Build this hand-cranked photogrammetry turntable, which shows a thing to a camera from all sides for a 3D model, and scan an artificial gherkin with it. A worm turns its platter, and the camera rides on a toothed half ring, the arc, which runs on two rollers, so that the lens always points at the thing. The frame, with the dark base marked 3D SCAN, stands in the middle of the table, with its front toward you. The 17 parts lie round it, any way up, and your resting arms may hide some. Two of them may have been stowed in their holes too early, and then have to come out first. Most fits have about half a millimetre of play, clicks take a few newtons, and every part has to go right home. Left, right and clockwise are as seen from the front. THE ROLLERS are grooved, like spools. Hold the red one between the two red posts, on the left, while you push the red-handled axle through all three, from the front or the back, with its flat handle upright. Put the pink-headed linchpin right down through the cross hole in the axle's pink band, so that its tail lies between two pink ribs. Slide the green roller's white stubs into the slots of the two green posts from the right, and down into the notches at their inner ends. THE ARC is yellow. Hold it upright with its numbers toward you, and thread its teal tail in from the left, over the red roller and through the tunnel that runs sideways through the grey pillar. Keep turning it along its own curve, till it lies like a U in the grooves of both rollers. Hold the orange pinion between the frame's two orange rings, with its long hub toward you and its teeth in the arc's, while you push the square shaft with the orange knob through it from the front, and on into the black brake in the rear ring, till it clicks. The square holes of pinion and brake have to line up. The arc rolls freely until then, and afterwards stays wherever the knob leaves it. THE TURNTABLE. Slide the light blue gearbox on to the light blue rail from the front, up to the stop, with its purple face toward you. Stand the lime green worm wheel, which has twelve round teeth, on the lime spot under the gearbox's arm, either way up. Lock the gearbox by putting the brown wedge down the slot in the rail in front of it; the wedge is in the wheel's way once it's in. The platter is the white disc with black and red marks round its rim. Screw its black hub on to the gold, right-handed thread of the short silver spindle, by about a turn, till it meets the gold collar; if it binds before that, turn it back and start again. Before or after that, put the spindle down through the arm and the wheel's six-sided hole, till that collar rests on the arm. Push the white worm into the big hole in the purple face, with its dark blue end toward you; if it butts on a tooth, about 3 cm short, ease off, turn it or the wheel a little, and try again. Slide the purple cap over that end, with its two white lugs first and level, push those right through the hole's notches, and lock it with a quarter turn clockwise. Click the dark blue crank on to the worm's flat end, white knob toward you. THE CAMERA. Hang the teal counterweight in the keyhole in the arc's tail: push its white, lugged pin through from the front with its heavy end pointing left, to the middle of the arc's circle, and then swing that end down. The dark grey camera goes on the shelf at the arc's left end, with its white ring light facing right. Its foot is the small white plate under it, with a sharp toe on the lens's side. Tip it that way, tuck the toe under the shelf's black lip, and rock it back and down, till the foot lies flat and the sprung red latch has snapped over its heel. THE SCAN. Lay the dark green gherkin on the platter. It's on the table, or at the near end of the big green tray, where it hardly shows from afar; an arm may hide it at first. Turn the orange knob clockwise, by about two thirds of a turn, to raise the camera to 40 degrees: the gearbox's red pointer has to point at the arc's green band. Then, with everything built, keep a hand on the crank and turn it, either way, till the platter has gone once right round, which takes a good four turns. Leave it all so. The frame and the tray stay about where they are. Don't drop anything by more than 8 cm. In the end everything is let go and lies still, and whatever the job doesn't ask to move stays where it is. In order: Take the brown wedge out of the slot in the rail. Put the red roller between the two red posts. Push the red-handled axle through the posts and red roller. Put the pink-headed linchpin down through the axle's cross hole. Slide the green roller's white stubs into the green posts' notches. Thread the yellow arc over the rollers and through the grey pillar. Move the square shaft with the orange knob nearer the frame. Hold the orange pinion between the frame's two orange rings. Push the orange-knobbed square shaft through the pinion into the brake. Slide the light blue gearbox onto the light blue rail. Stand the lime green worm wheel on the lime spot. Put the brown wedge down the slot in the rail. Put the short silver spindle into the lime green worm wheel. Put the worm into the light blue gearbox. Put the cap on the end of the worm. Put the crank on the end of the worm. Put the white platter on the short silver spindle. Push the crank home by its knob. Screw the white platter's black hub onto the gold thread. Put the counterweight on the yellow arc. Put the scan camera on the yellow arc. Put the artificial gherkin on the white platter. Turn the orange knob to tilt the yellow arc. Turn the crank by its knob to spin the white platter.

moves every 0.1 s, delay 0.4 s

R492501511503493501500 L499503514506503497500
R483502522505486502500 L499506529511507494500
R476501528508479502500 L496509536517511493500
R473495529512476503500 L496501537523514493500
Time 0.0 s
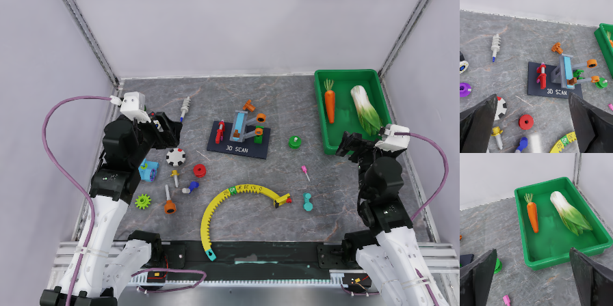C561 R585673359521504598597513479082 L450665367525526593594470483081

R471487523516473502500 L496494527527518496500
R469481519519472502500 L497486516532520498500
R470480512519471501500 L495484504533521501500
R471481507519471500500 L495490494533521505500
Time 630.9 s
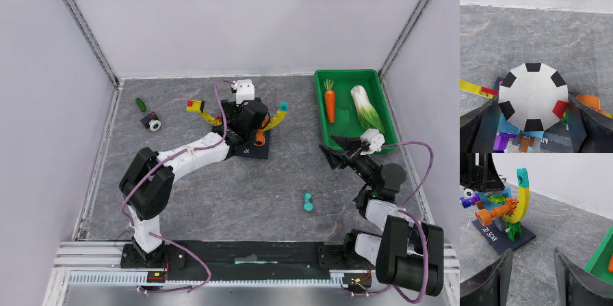C561 R564686363437484576577499564045 L500693397491535593600502509070

L502505500
L502505500
L502505499
L501505499
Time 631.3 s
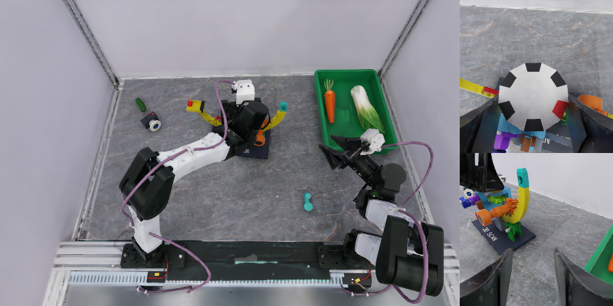C561 R564686363437484576577499564045 L500693397490534593600502510070

L501504499
L501503499
hold
hold
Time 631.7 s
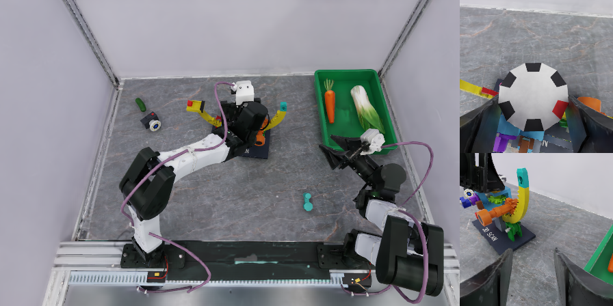C561 R564686363437484576577499564045 L500694397491533594600500510070

hold
L500502500
L500502500
L500503500
L500503500
L500503500
L500503500
L500502499
L500503499
L500503499
L500502500
L500502500
L500502500
L500502499
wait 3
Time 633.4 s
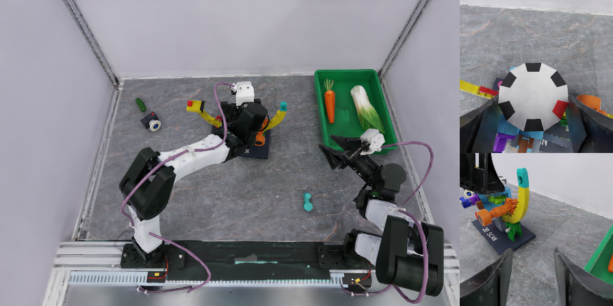C561 R564686363437484576577499564045 L500695397492534594600500508070

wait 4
L499501501500504500500
L498501502500509500500
L499500501500514500500
L501500500499518501500
L502500500499519502500
L502500500500519502500
L502500500500519502500
L502500501500519502500
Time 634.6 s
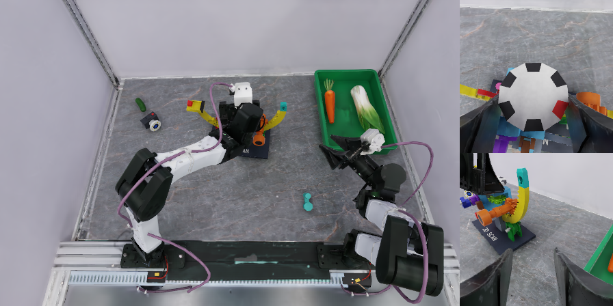C561 R564686363437484576577499564045 L500695397502534594600498499070

L502500501500519502500
L502500501501520502500
L502501500501520501500
L502500500501520501500
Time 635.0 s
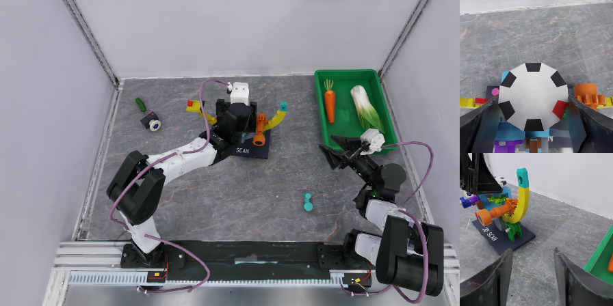C561 R564686363437484576577499564045 L501695397518534592598499482070

L502500500501520501500
L502501500501520501500
L502501500501520501500
L502501500501519501500
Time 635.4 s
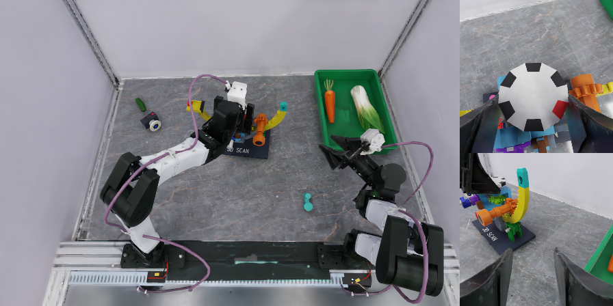C561 R564686363437484576577499564045 L501695397534535588593499465070

L501501500501514501500
L501501500501509501500
L501501500501505501500
L500501500501503500500
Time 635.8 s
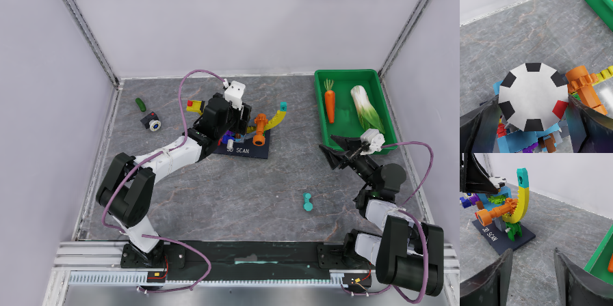C561 R564686363437484576577499564045 L501695397549535580586499448070

hold
hold
hold
hold
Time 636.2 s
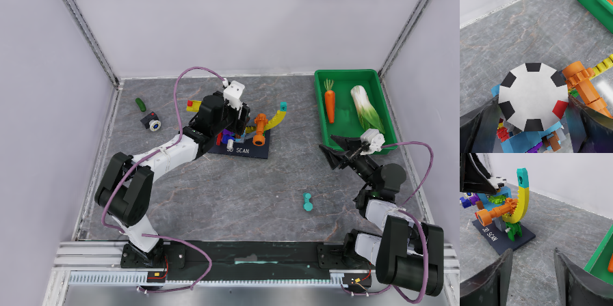C561 R564686363437484576577499564045 L501695397553535577582500443070

hold
hold
hold
L500500500500504501500
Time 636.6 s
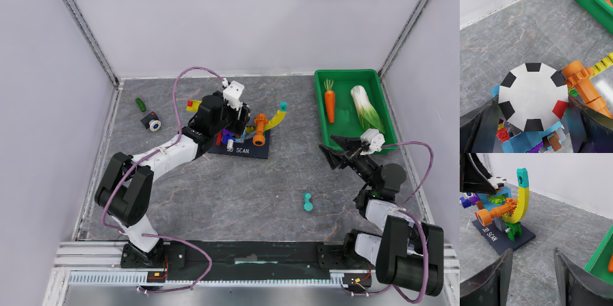C561 R564686363437484576577499564045 L501695397555534576581499442070

L500500500500509501500
L501501500500514501500
L501501500500516501500
L502500500500517501500
L503501500500517501500
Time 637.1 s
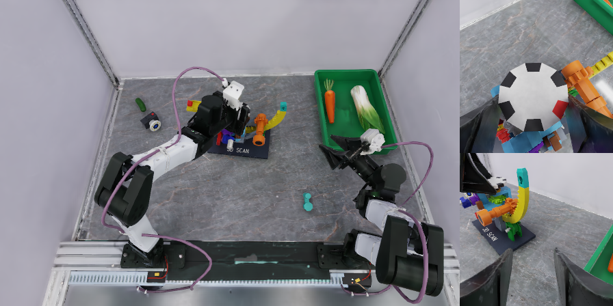C561 R564686363437484576577499564045 L501695397557534575579500439070

L503501500499517501500
L503501500499517502500
L503501499499518502500
L502501499499518502500
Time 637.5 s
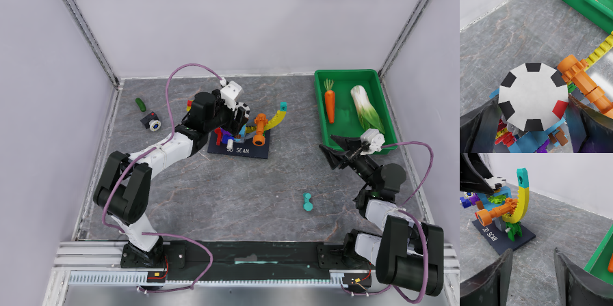C561 R564686363437484576577499564045 L501695397568533565569500428070

L502501499499518501500
L502501499499518501500
L502501499499518501500
L502501499499518501500
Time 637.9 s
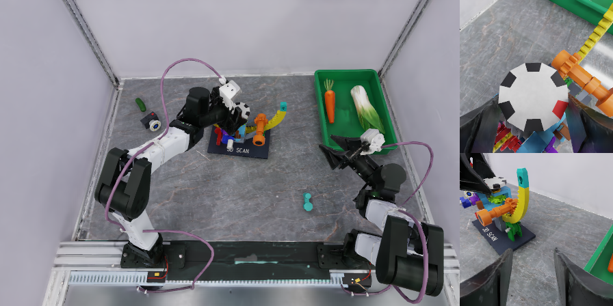C561 R564686363437484576577499564045 L501695397578534553556501417070

L502501499499518501500
L501501499499518501500
L501501499499518501500
L501501499499517501500
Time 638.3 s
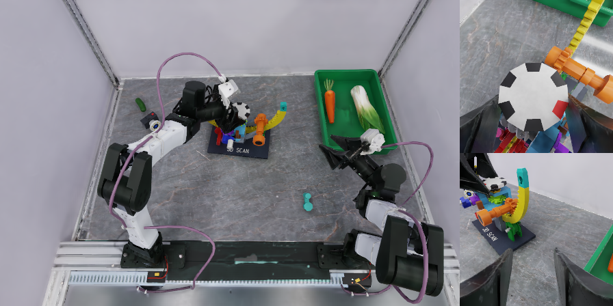C561 R564686363437484576577499564045 L501696397586534539542500409070

L501501499500517501500
L501501499500517501500
L501500498500518501500
L500500498500518501500
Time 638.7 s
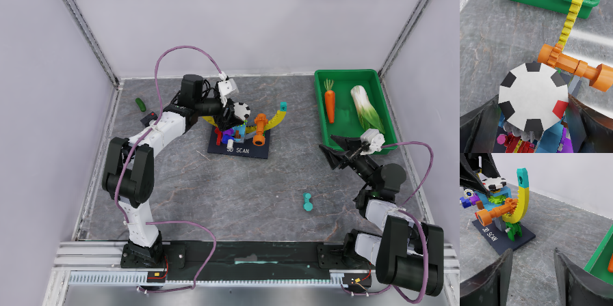C561 R564686363437484576577499564045 L502696396591534524526500403070

L500501498500518500500
L500501498501517500500
L500500497501517500500
L500500497501517500500
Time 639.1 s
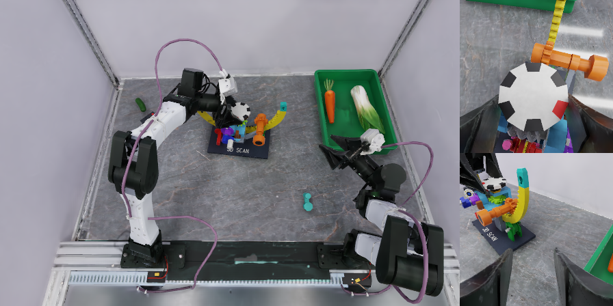C561 R564686363437484576577499564045 L502696396593535508509499400070

L500500497501513500500
L499500497502508500500
L499501498503504500500
hold
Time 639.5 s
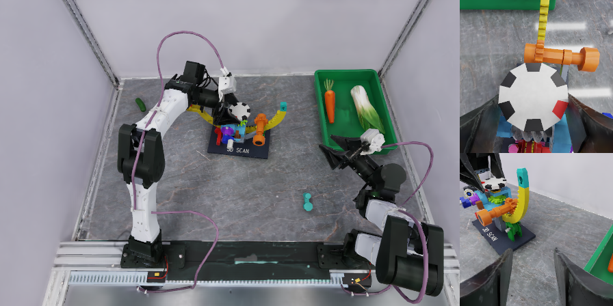C561 R564686363437484576577499564045 L502696396594534493493498400070

hold
hold
hold
hold
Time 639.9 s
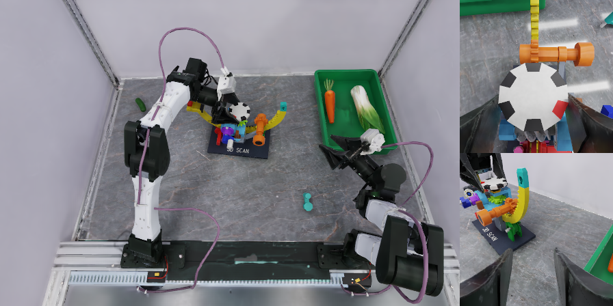C561 R564686363437484576577499564045 L502696396593534487486501401070

hold
hold
hold
L500499500499500500514
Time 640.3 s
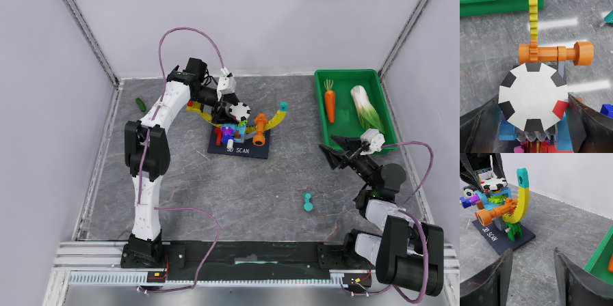C561 R564686363437484576577499564045 L502696396593534487486501401070

L500499500499500500511
L500499500500500500509
L501497502
L501498502
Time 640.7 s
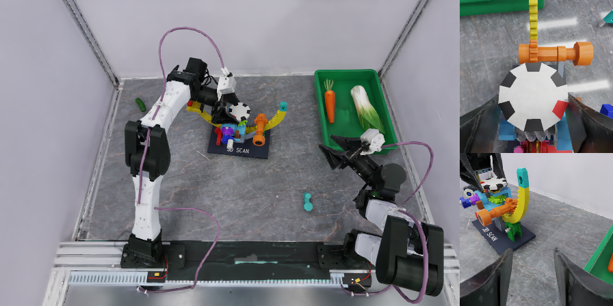C561 R564686363437484576577499564045 L502696396593534486486500401071

L501498502
L501498502
L501498502
L501498502
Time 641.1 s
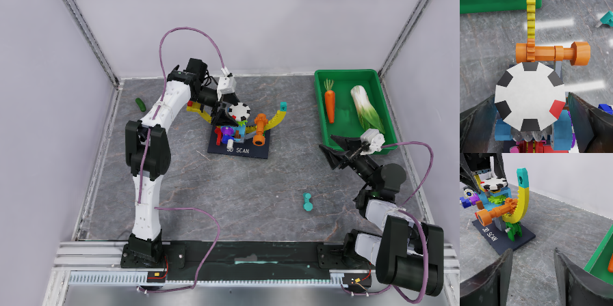C561 R564686363437484576577499564045 L501696395593534486485498401080

L500498502
L500498501
L500498501
hold
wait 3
